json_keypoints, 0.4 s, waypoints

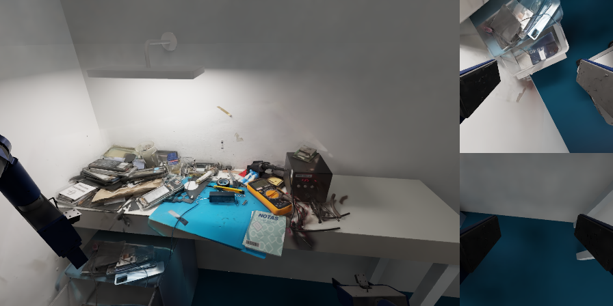R 570 -401 -212, 75 -2 -66, 0 -100 3, 86. L 461 386 91, 18 5 -98, -53 -84 -14, 86. Base. Head 0 28. Camera 110 -1 536, 89 1 -46, 1 -100 -1
{"right": {"points": [479.8, -398.8, -133.4, 570.0, -348.1, -214.0, 570.1, -454.1, -210.8]}, "left": {"points": [439.4, 380.5, 208.7, 432.8, 341.6, 83.5, 489.2, 430.2, 98.0]}, "base": [0.0, 0.0, 0.000], "head": [0.000, 0.492]}

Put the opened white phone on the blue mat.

{"left": {"points": [439.5, 380.6, 208.5, 432.7, 341.4, 83.5, 489.0, 430.1, 97.5]}, "base": [19.5, 5.6, -0.034]}
